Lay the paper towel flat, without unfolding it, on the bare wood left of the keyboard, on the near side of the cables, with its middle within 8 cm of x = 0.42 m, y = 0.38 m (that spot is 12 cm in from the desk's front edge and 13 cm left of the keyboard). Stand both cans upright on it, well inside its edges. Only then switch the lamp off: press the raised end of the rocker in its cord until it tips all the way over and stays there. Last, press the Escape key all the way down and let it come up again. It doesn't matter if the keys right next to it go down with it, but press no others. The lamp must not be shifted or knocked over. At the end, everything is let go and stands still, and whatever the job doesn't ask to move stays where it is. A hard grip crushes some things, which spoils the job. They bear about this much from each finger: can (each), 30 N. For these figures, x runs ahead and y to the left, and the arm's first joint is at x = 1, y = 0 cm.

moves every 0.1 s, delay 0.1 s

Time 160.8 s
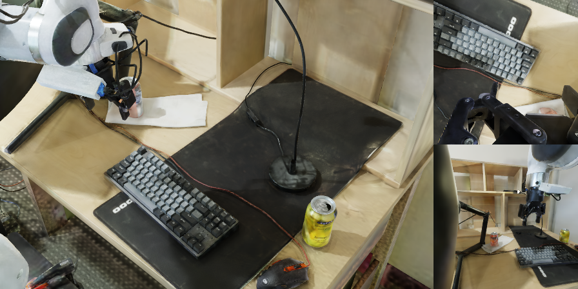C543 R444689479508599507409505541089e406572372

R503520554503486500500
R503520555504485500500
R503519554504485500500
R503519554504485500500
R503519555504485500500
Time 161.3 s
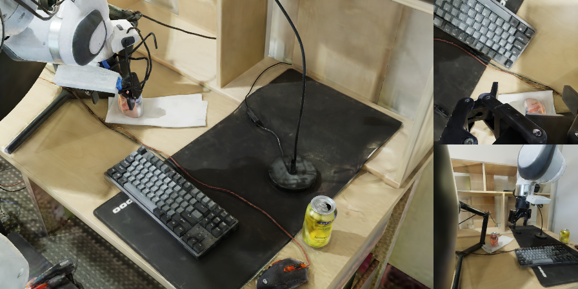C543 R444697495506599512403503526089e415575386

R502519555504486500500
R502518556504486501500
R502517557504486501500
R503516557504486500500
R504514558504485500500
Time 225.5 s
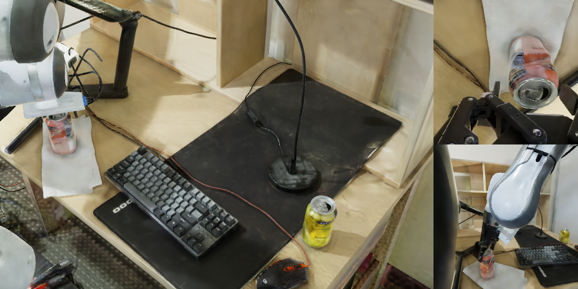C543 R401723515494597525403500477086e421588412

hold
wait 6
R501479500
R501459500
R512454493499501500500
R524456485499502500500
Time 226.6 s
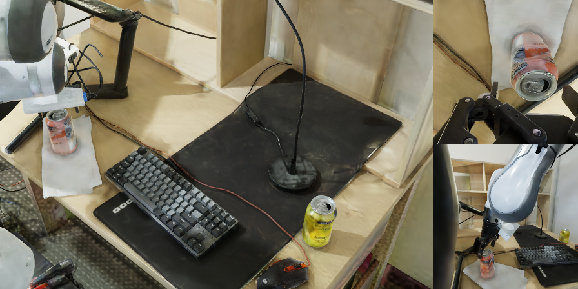C543 R402718516494596526402500478088e421586409

R529467480499503499500
R535482475499504500500
R537492474498504500500
R537498474498505501500
R538499475499505501500
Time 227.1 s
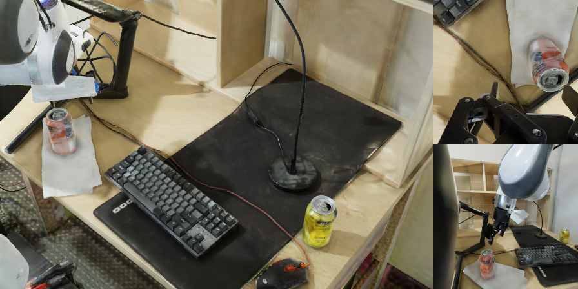C543 R415708510497596526401501485088e420580398

R538498477500505501500
R537497478500505500500
R537496480501505500500
R537495480502505500500
R538495481502505500500
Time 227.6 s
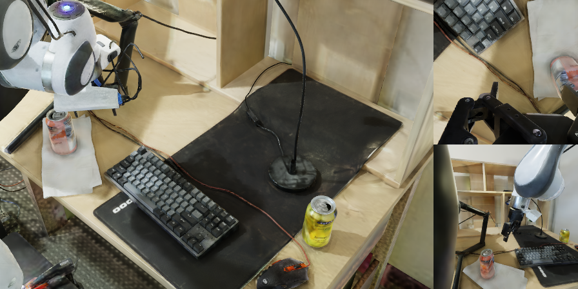C543 R432709500499597524400500494088e420577392

R539495482502505500500
R540496482502505500500
R540496483502505500500
R542497483502505500500
R543497483502505500500
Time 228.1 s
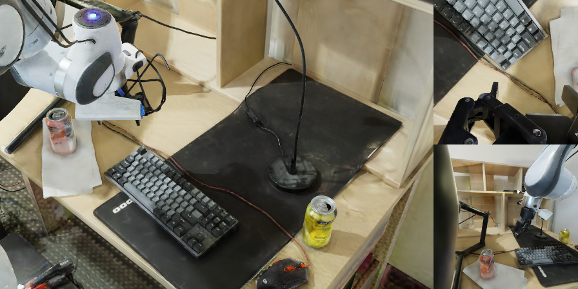C543 R447708492501597524400500503088e420576388

R542497483502505500500
R542497483502505500500
R542497483502505500500
R541497484502505500500
R542497483502505500500
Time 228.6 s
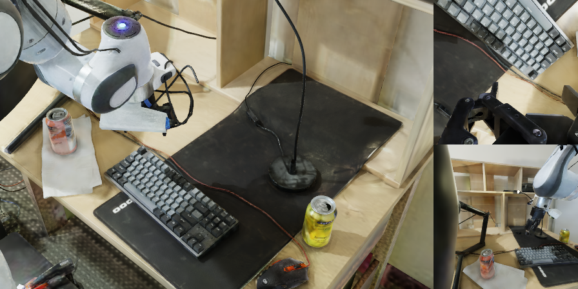C543 R464708483503597524401500512088e421575385

R542497483502505500500
R542497483501505500500
R542497483501505500500
R542497484501505500500
R542497486501505500500
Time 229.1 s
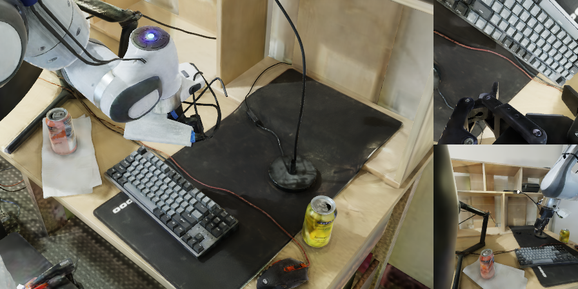C543 R480708474506597524402501521088e423575384

R543497487501505501500
R545497488502505501500
R545498489501505501500
R546500489501505502500
R546502490501504502500
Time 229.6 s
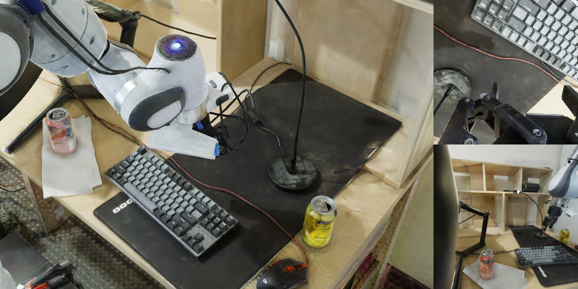C543 R496706465510597524405502531088e426575382

R546504490501504503500
R547505490501504503500
R548505490501504503500
R549506491501504503500
R549506491501504502500
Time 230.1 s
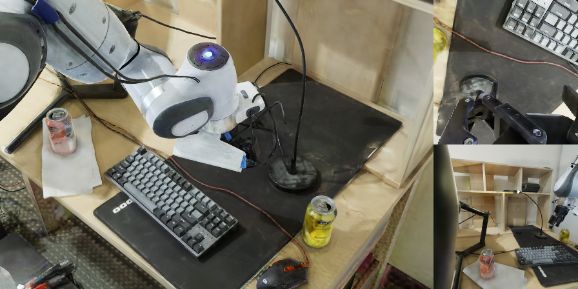C543 R511706457512596523408502539088e431576381

R550507491501504502500
R549507491500504502500
R550508490500504502500
R551509489500504502500
R552509488500503502500
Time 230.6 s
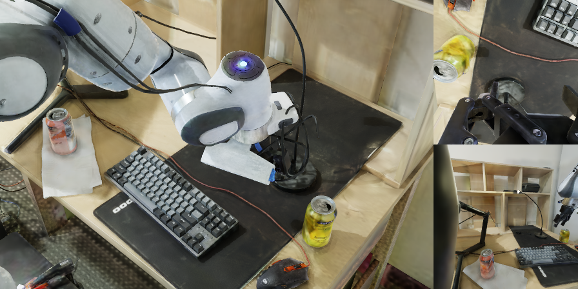C543 R527705450514596523412501548088e437579381

R552511487499503502500
R553512487499503502500
R553513487499503502500
R540512494
R537513495499501501500
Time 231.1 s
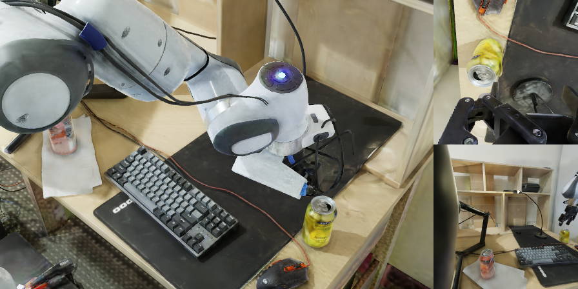C543 R543706442515596522416501555088e445582381

R533513497499501501500
R532512496499501501500
R527511497
R525511498499501502500
R522511499
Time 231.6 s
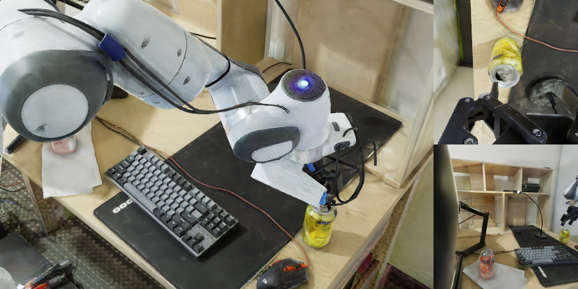C543 R552707438516596522419501558088e450585381

R521511500
R519511500499500501500
R518511500
R518511500499500501500
R518511500
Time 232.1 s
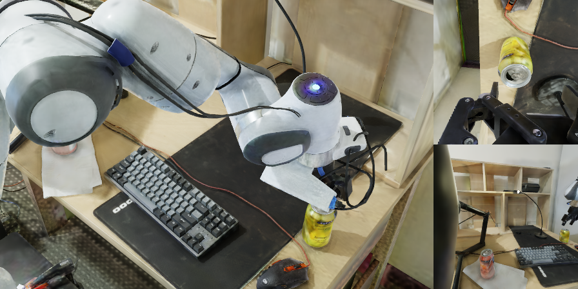C543 R556707436517596521420501560088e453586381

R516510500
R513510501
R511510502
R509510503
R508510504
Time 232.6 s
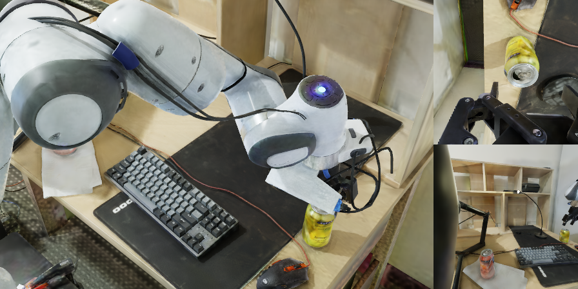C543 R558708435517596521420501561088e454587381

R508510504
R508509504
R507509504
R506507503
R503504502
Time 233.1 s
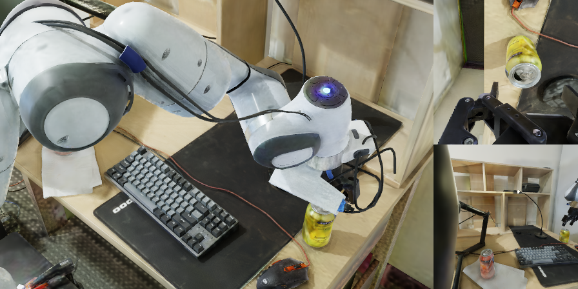C543 R560710436516597521420500559088e456589381

R501500501
R499498500
R498497499
R498497499
R497498499
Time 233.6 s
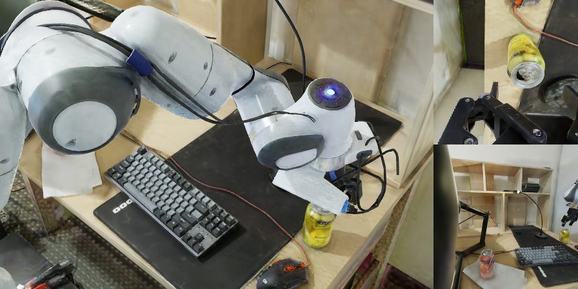C543 R561711436516597521419500559088e457590382

R497498499
R497498499
R497498499
R497498499
R497498499
R497498499
R497499499
R497500499
R498500499
R498501499
hold
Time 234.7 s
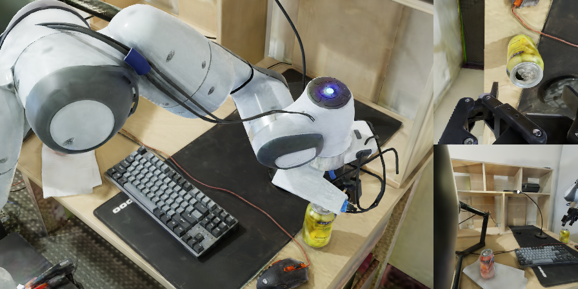C543 R560710436515597521419500559088e457590382

hold
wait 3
R503510501
R503518502
R504525503
R507523504
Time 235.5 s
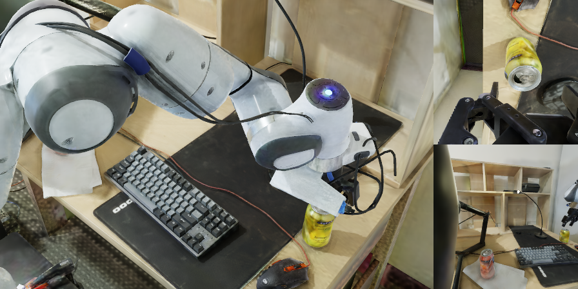C543 R559712436514597520419500559088e457590382

R509524506
R510522507
R511520507
R511519508
R511518509
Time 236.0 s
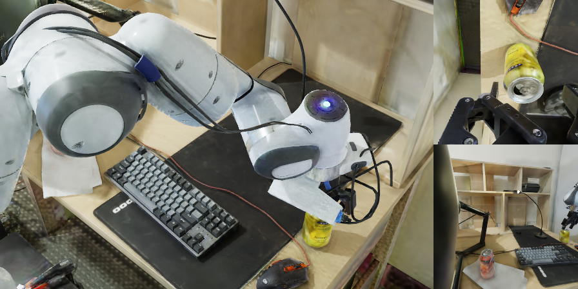C543 R559717435514597520420499560088e459592382

R511517509
R512517510
R512515510
R512513510
R512510510
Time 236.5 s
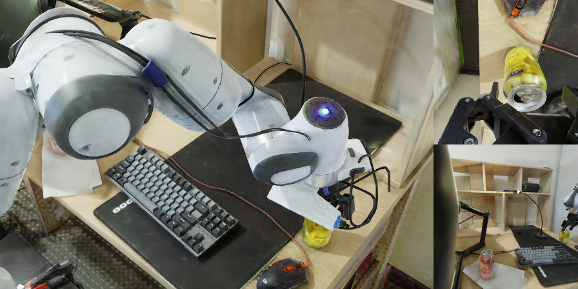C543 R559721435514597519420499560088e461593383

R512508510
R512507510
R512507510
R510507509
R508506506
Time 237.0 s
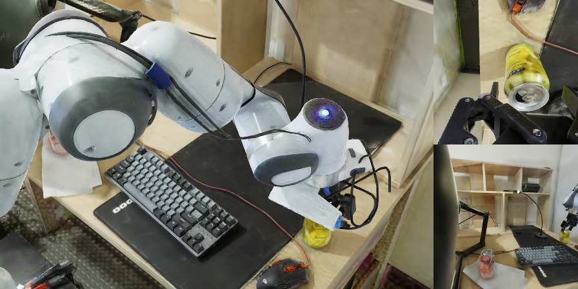C543 R560722436515597520420500560088e462594383

R505503503
R502501500
R500498499
R499497499
R498497498
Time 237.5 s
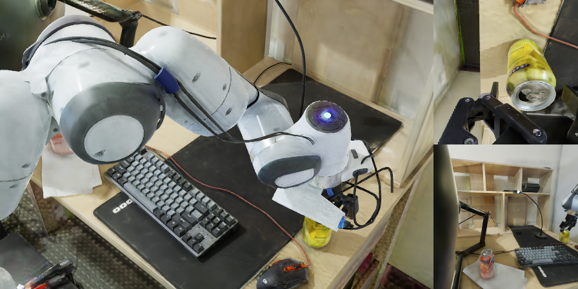C543 R562724438516597521419500559088e464596384

R498498498
R497498498
R497498498
R497498498
R497498498
R497498498
R497498498
R497498498
R497499498
R497499498
R497500498
R498500499
hold
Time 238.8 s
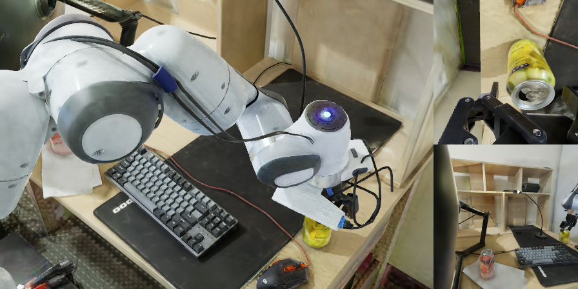C543 R562723437516597521419501559088e463596384

hold
hold
hold
R500500501500501501475
R500500501500501501475
R500500501500501501478
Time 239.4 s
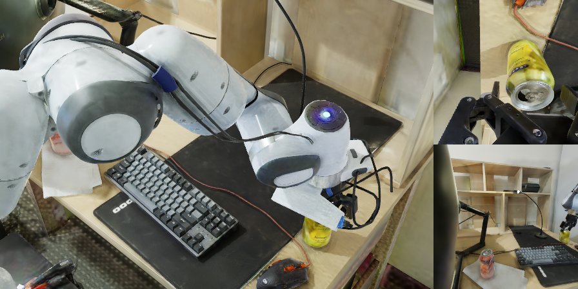C543 R562723437516597521419501559080e463596384

R500500501500501501488
hold
hold
hold
hold
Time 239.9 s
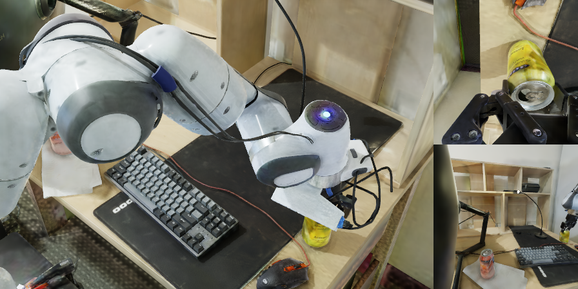C543 R562723437516597520420500559064e463596384

hold
hold
hold
R502501501
R502501501
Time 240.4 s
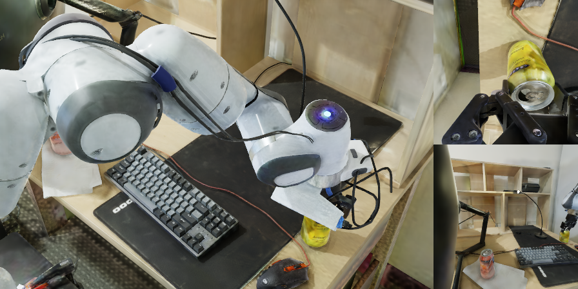C543 R561723437515597520420500560064e463596384

R502501501
R502501501
R502501501
R502501500
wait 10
R499481500
R499461500
R488446503
R476435505
R474449503
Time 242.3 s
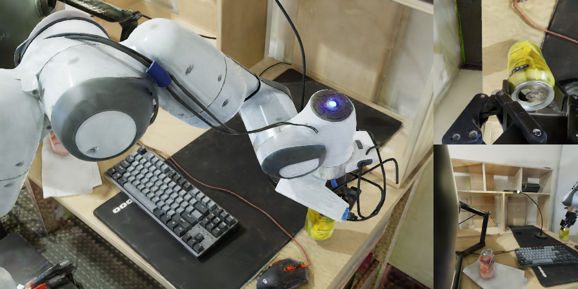C543 R563716439515597521420499560064e461594383

R476467499
R480486494
R484497491
R487500491
R489499492
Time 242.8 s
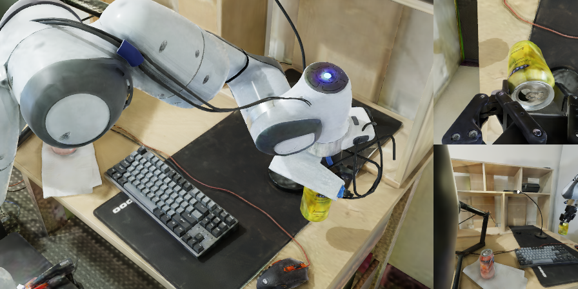C543 R559706441515597521420499560064e455588382

R492496494
R494494496
R497495498
R499497499
hold
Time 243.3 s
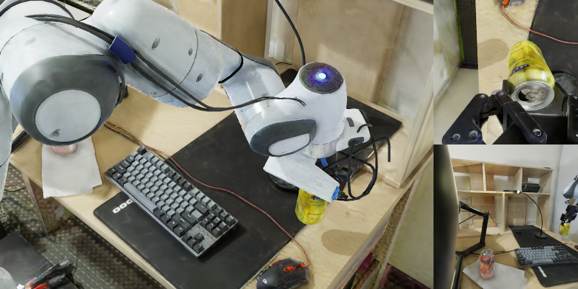C543 R556705439515597521420499560064e453587382

R502502501
R503502501
R503502502
R503502502
R503502502
R503502502
R503502502
R503502502
R503502502
R502502502
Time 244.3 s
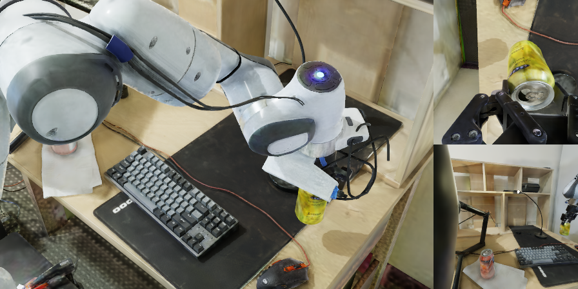C543 R556705439515597520420500560064e452586381

R502501501
R502501501
R502500501
R502499501
R502499501
hold
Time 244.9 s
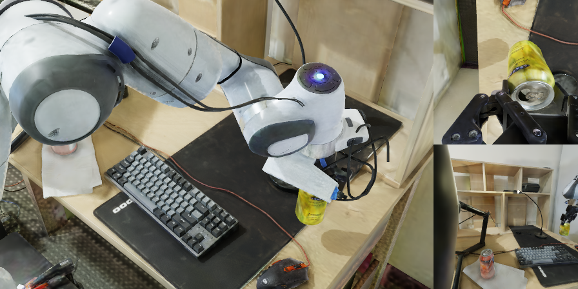C543 R556705439515597520420500560064e453587382

hold
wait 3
R485500505500497500500
R471500510500495500500
R466500511500494500500
R456498511500493500500
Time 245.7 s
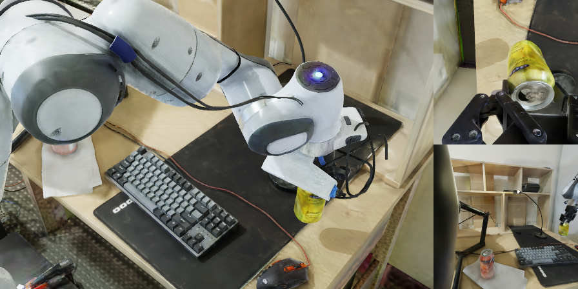C543 R555706442514597521419500559064e452587382

R450495509501492499500
R446492508501492499500
R443492508501491499500
R441491508501491499500
R441492508501491499500
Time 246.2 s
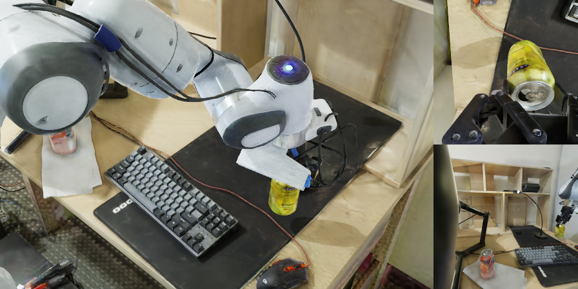C543 R541707448512597521414499552064e447583383

R441492508501491498500
R441493507501491498500
R443493507502491499500
R443493506502491499500
R444493506501491499500
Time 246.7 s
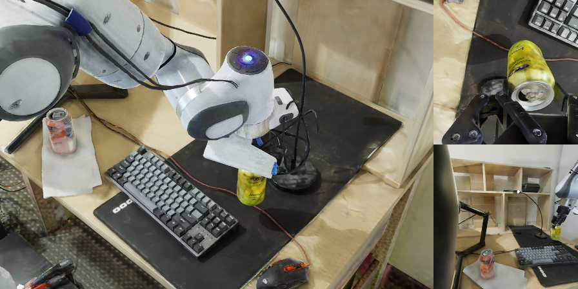C543 R523707455510597522409499542064e438579382

R445494505501492498500
R445494506501492498500
R445494505501492498500
R446494505501491499500
R447494504501491499500
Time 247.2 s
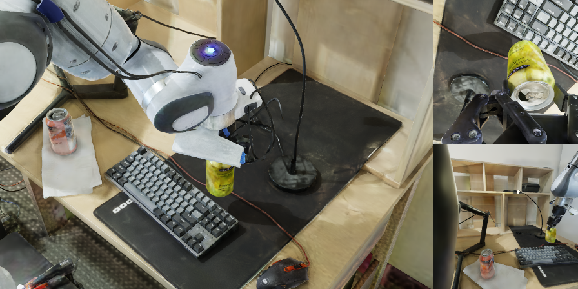C543 R505706462507597523406499533064e430576382

R447494504502491498500
R449494504502492498500
R448495504501492498500
R449495504501491498500
R450495504501492498500
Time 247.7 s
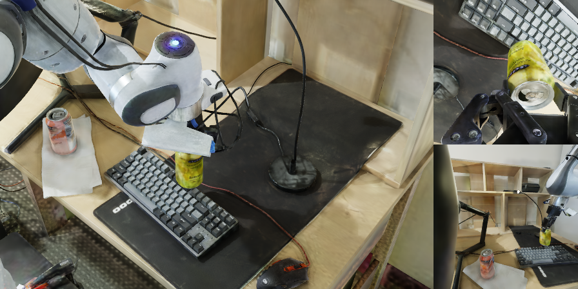C543 R487706468504597524403498523064e423575381

R450495504501492498500
R451495503501492498500
R452495503501492498500
R452495503501493498500
R452496504501493498500
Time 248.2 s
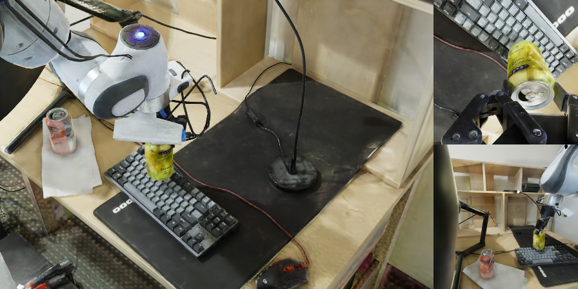C543 R469706474501597525401498512064e417574381

R453496504501494498500
R453496504501494498500
R453496504502494498500
R455496504502494498500
R455497504501494499500
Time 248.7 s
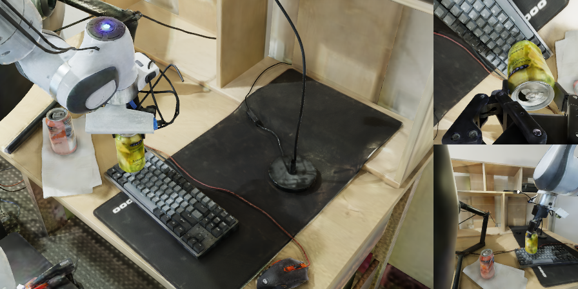C543 R451706480499597525400499501064e412573381

R455497504501494499500
R456497504501495499500
R456497505501495498500
R456497506501494498500
R457497507501494498500
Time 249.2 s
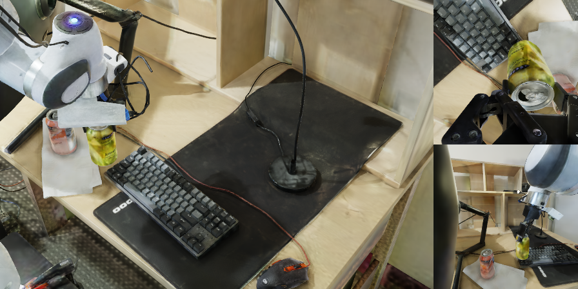C543 R433705486496597525400498491064e409573381

R458497508501493498500
R459498510501493498500
R460499511501493498500
R462509512501494499500
R464520512500495499500
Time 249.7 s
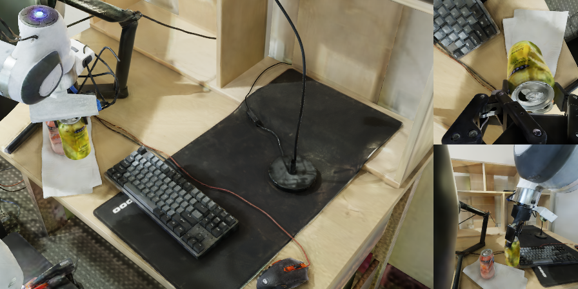C543 R416704490495597525402500482064e407573382

R469527511500495500500
R479532508500497501500
R488532506
R496529504
R500524502
